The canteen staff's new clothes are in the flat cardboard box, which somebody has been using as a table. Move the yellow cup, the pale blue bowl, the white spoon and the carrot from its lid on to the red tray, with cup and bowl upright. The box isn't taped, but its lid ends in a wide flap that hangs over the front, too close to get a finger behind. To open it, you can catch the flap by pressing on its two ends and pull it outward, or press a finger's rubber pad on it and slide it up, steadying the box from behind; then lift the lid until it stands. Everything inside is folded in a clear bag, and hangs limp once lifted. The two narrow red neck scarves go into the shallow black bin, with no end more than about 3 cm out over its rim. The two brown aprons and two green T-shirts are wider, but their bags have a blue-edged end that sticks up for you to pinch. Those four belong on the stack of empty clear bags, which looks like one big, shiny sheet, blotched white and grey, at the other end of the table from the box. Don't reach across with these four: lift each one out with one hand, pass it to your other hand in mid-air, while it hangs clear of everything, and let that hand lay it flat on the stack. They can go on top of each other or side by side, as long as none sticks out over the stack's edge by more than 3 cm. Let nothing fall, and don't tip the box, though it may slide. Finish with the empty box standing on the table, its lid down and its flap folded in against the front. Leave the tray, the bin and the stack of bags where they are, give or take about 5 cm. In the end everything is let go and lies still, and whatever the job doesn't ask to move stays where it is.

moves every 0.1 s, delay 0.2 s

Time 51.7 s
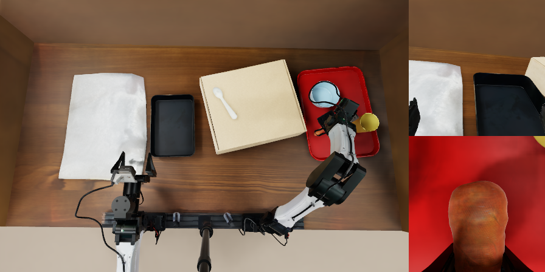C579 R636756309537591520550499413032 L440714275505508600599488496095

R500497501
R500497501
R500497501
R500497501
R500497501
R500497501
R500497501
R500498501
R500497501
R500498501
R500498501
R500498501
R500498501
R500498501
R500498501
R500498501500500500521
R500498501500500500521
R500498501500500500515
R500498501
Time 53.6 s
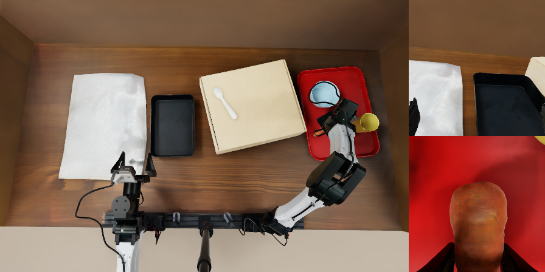C579 R636757309537591519549499413043 L440714275505508600599488496095

R500498501
R500498501
R496485499
R492471496
R487459499502498498500
R484454503503495498500
R476462505501490498500
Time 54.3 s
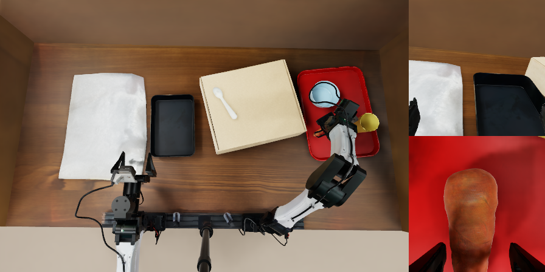C579 R634753306535592517549497413051 L440714275505508600599488496095

R468470508499486499500
R464475510498482500500
R463476510498480500500
R463475511498479501500
R462473512499478501500
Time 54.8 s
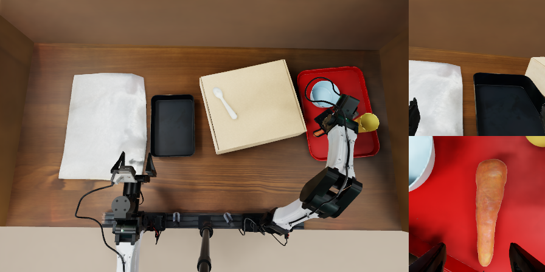C579 R626740307535592520557497418051 L440714275505508600599488496095

R461473513499478501489
R460474513499477501489
R459476513499477501494
R458478512499477501500
R456481512499477501500
